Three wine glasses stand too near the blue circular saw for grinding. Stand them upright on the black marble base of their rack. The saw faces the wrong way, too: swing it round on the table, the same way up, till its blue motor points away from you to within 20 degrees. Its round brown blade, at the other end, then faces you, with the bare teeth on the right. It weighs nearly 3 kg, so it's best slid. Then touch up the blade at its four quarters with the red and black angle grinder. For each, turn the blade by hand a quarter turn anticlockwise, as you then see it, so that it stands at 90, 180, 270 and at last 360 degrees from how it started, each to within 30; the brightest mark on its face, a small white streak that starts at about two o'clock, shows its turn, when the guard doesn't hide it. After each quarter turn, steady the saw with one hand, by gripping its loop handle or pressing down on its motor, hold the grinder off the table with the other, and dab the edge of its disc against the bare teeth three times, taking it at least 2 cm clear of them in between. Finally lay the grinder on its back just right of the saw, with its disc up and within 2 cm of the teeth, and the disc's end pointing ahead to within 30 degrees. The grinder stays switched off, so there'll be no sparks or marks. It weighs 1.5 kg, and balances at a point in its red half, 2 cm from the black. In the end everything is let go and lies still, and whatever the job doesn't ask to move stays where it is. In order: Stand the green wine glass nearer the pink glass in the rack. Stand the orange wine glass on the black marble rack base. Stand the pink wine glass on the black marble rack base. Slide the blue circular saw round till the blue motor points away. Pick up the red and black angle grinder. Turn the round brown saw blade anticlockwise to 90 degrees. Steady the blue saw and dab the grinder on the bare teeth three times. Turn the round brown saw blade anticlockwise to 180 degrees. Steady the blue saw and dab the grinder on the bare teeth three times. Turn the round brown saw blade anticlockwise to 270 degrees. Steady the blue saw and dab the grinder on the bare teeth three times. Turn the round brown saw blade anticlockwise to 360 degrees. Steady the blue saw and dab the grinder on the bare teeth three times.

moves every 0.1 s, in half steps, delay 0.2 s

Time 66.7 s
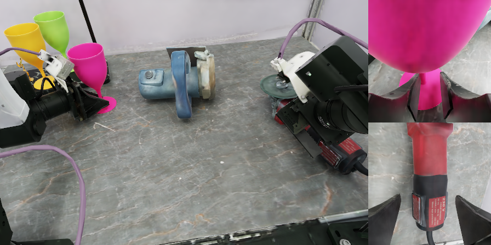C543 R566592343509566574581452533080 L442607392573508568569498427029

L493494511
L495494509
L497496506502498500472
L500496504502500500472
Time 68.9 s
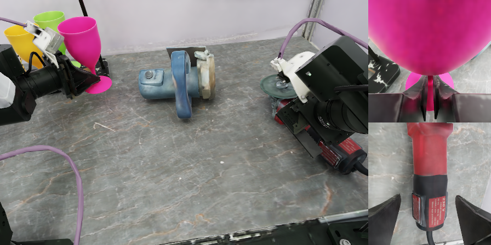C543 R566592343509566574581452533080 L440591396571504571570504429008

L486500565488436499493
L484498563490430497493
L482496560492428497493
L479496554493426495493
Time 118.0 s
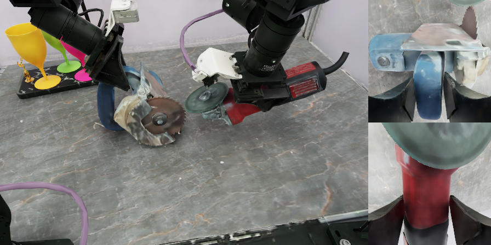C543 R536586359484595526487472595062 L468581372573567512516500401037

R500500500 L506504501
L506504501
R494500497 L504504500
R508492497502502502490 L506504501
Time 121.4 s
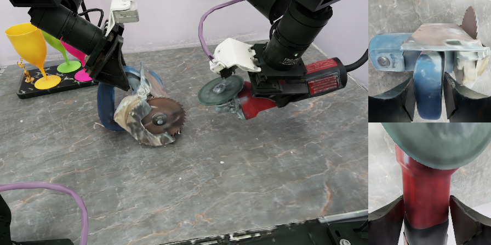C543 R543582357483594529492470595062 L468581372573567512516500401037

R463500526 L506504501
R460498527506500503490 L506504501
R456494531508500503490 L506504501
R458490531508502503490 L504504500
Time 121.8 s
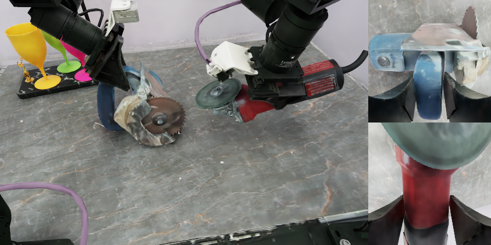C543 R542583357483595527490471595062 L468581372573567512516500401037

R458492531508502503490 L506504501
R460496531506502503490 L506504501
R466498528506502501490 L506504501
R467502526504500500490 L504504500
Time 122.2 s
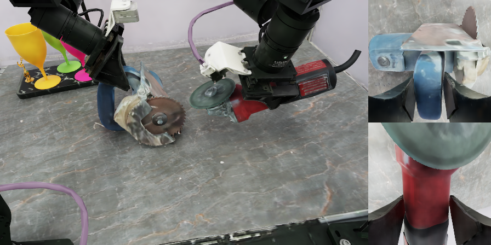C543 R539583357482595527489471595062 L468581372573567512516500401037

R465502526 L504504500
R465500526504500500490 L506504501
R463500526 L506504501
R461500525504500500490 L506504501
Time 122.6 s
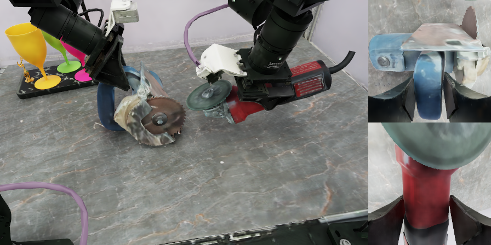C543 R537585358482595526488472595062 L468581372573567512516500401037

R465498526 L504504500
R463500524504500499490 L504504500
R500500500500500500490 L506504501
R500500500 L506504501
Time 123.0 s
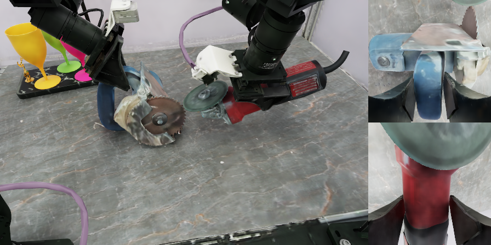C543 R536585359483595525487472595062 L468581372573567512516500401037

L504504500
R496500498 L504504500
R509494495502502502490 L504504500
R519486494503504504490 L504504500
R529484494503506504490 L504504500
R529484497504506502490 L506504501
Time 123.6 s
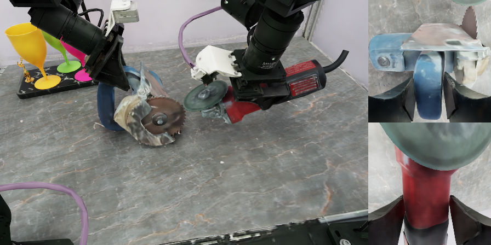C543 R536585359484595525486472595062 L468581372573567512516500401037

R528490499502506500490 L504504500
R523496497500504498490 L504504500
R523500495500504498490 L506504501
R523500493 L506504501
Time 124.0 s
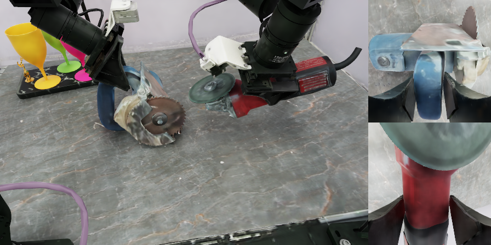C543 R539582359481594529490469595062 L468581372573567512516500401037

R523496495502504500490 L504504500
R521496497 L504504500
R514498500 L504504500
R508502499 L506504501
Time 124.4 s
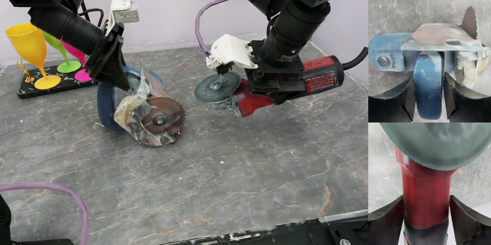C543 R541581358481594529492469595062 L468581372573567512516500401037

R504506500 L506504501
R502508500 L504504500
R502506500 L504504500
R502506500 L506504501
R502506502 L506504501
R502504502 L504504500
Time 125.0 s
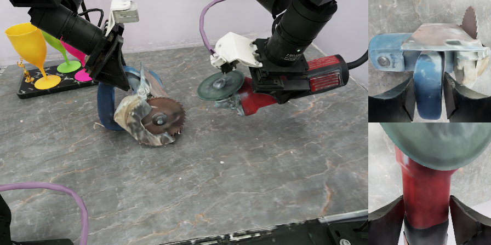C543 R543580357481593530493468594062 L468581372573567512516500401037

R500502504 L506504501
R498500504 L504504500
R498500504 L504504500
R498500504 L506504501
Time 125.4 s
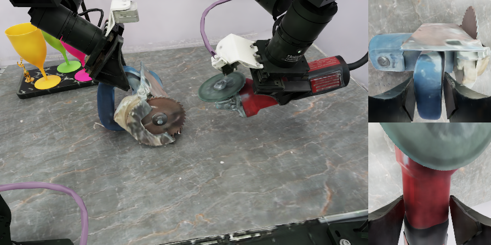C543 R544581357482594530493469595062 L468581372573567512516500401037

R508500499 L504504500500502500534
R519498496500496500490 L506504501500502500534
R544498487500490498490 L504500500500502500532
R565494478500484496490 L496496503
R580490470500478496490 L485478506
R585488464497474494490 L483462506
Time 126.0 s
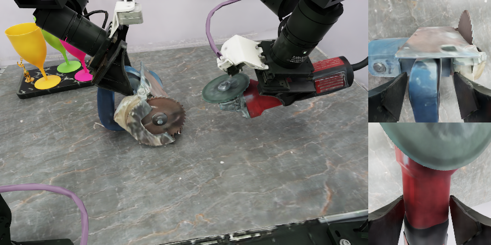C543 R547581357481594529491469595062 L470581371574567509513499401070

R575494463495472493490 L481434506501496504500
R563502463493470493490 L477412503501494506500
R546508467491472495490 L474410499499494508500
R549508466490470497490 L496422483490490515500
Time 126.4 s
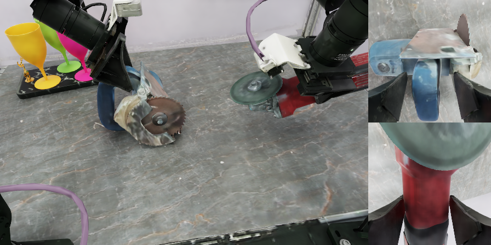C543 R562578354482593530485467593062 L470576371574567509513499401070

R555506466490470497490 L518438470481486520500
R540504473492474499490 L518462470481486522500
R517506478492478501490 L530484467477482525492
R492510485492482503490 L531502474474476531492
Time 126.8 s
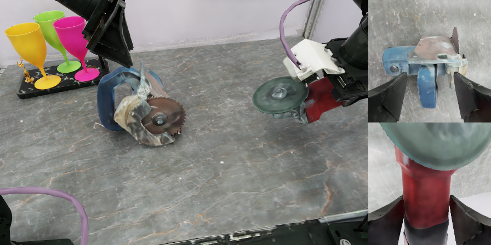C543 R572578350482594528476469592062 L474563370573568508512499401070

R479512491493484507490 L537508478474474533495
R479512493493490507490 L547516480479476538500
R481510494493492507490 L545522481483474542500
R481510494493494507490 L529524492487474539500
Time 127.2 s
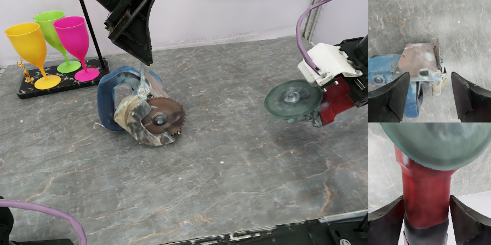C543 R575577348483595526471470591062 L483561365568574502513490401063

R485510494493496507490 L527536497493478543500
R487508494493496505490 L522548503496480548500
R491508495494498503490 L513544508501482544500
R494508497 L511558509501486544500
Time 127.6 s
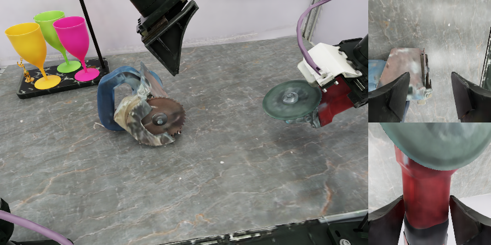C543 R574577348481595525470470590062 L495566359554584496518483403063

R496506498 L502566514503486545500
L497562524505486543500
L497572526507488543500
L495576526507490541500
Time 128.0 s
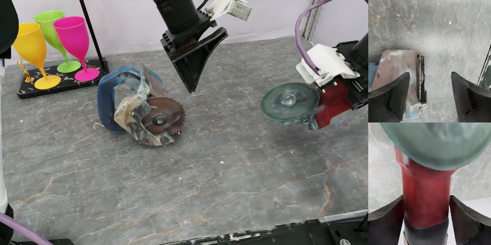C543 R573578348479595523469471591062 L502575357539592492521483404063

L492576529507490541500
L485572524507492537500
L477562521510492531500
L470548516511492528500
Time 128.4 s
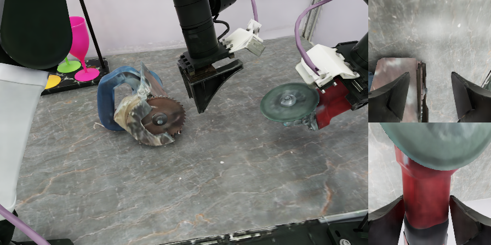C543 R573579347479595523469472591062 L506588357523597490523484404063

L470532518511492522500
L470534516510492519493
L470536516510492517493
L468534514508494515495
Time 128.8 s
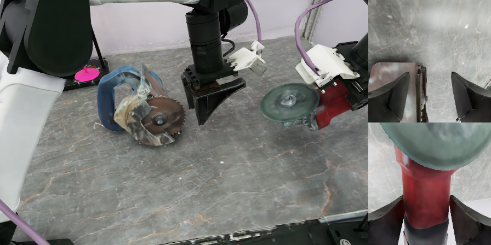C543 R573579347479595522469472591062 L505594356515598490525486404062

L472530515510494513500
L474526517511494511500
L474524517511494511500
L475520519511494511500
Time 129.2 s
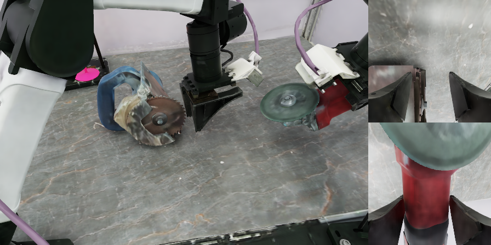C543 R573579347479595522469472591062 L504598355511599489525486404057

L475514519513494512500
L477510519513494510500
L477506519511494509500
L477502519511494509500
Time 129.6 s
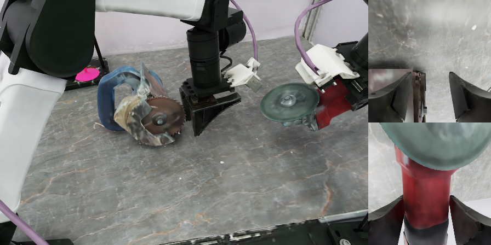C543 R573579347479595522469472591062 L503602355510599489525486404057

L479498522511494509500
L479498522511494509500
L479498520509494507500
L484498516507496505500
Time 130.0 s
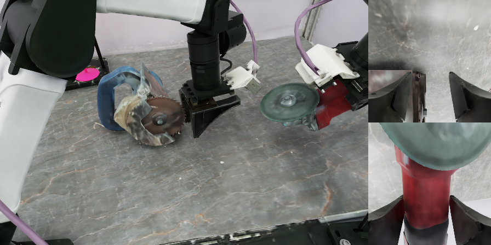C543 R573579347479595522469472591062 L503602355509599489526487404057

L489498511506496503500
L493494507
L495492505
L498490504
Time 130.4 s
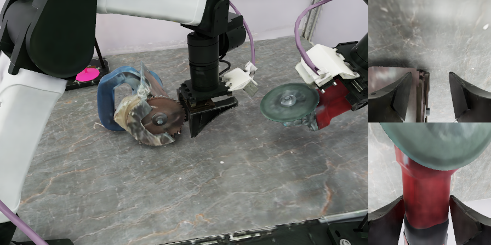C543 R573579347479595522469472591062 L501603356505600493527492404057

L500490502
L500490502
L502490500
L502492500
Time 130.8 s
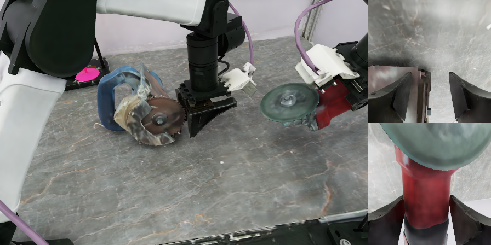C543 R573579347479595522469472591062 L500603356505600493528492404057

hold
hold
hold
hold
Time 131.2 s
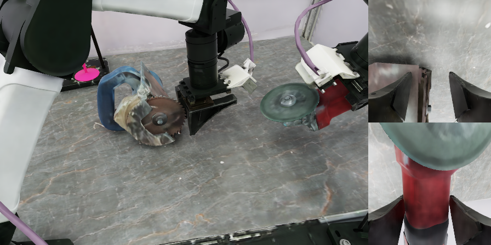C543 R573579347479595522469472591062 L500602357506600494528493404057

L500502498498502500460
L500502498498502500460
L500502498498500500461
L502502498498500500487
L502502500498500500494
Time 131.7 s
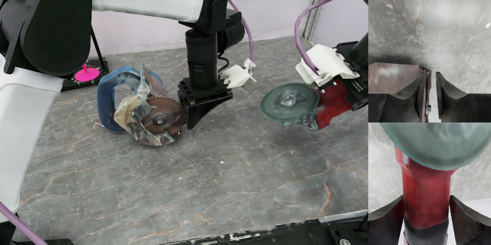C543 R573579347479595522469472591062 L500602357506600494528493404018

L505502493
L505502493
L505502493
L502484496499500494500
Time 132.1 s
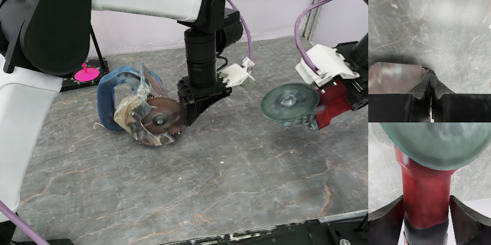C543 R573579347479595522469472591062 L500602358507600495528494404002

L500466498500500486500
L498452498501500478500
L497438496501500472500
L489434495504500470500
L483440494503500472500
L479454491501502474500
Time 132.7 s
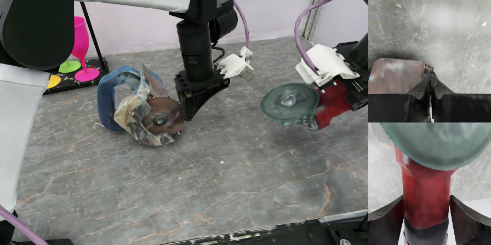C543 R573579347479595522469472591062 L500597358515599497529492405002

L477460491501502476500
L475466491501502476500
L471466490501502476500
L469468490503502474500
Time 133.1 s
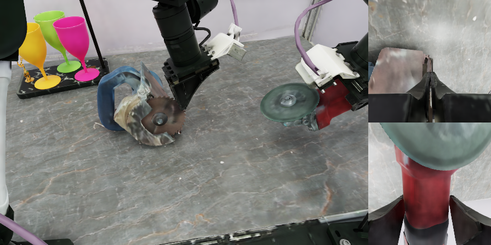C543 R573579347479595522469472591062 L497589359529596499529490405003

L465470490503502474500
L465474490503502474500
L463476489503502474500
L477484491502502482500
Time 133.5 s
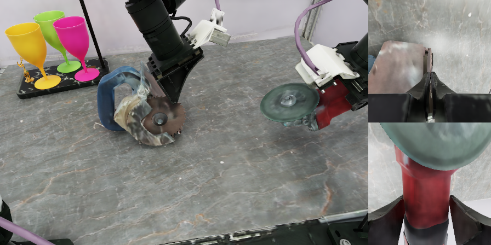C543 R573579347479595522469472591062 L493585358540591501528488405004

L489490493501502488500
L499494494501504494500
L499496494
L501496492
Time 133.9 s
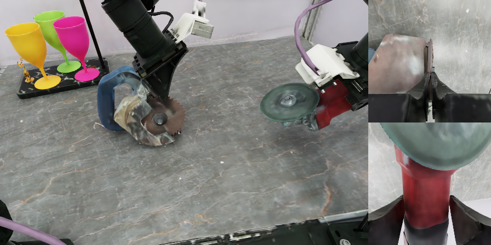C543 R573579347479595522469472591062 L488583358547588502528487405004

L501496492
L501496492
L501496492
L501494492496500498537
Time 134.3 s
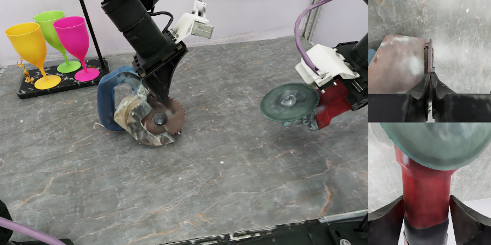C543 R573579347479595522469472591062 L488583358547588502527488405004

L501494494496500498537
L502472500500498496536
L502452512503498494511
R494500503502502500490 L495428526505496491517
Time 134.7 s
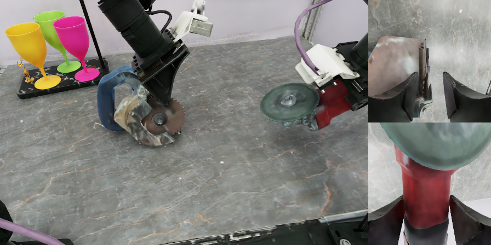C543 R573579347479595522469472591062 L489581355550587499525485404041

R485500506 L489406541508496487510
R479500509502506502490 L480402546510496487507
R485500510501508504490 L482432534507498493500
R473500521503514504490 L464458534509504491508
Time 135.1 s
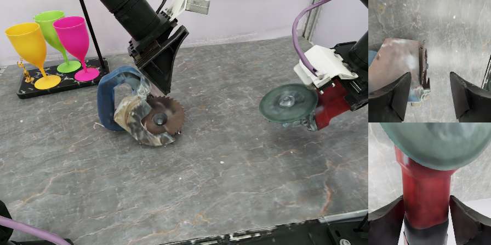C543 R572579347480595522469472591062 L489574357554584499525483405059

R458498531505518505490 L445478538511506491508
R447498536507520505490 L432480548518508488505
R441496541511522509490 L423488555524510485511
R444494543511526509490 L423498549528516483510
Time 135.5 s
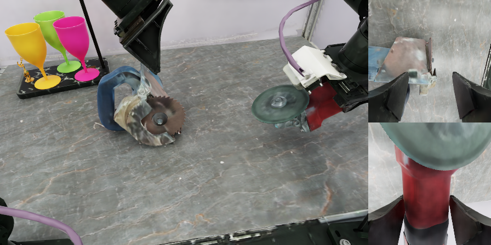C543 R567579347480596521470474592062 L483564362561579502526483405066

R450494544511530507490 L422512547530520482508
R467494538510526503490 L445518538526518487500
R454494543511528505490 L467538536524516489500
R448494544513530506490 L484552534523516491500
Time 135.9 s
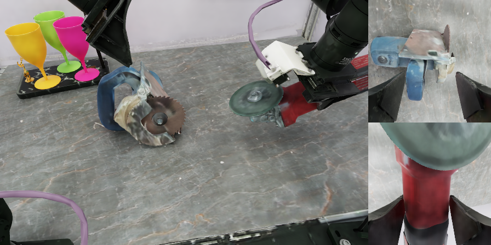C543 R558580350478595523477472593062 L470563368568573508522490403077

R455492541514528504490 L492548531521514493500
R454492543513526506490 L498550536519508494500
R467490540514526504490 L504546537517504496500
R475488539514524502490 L508552531514502498500
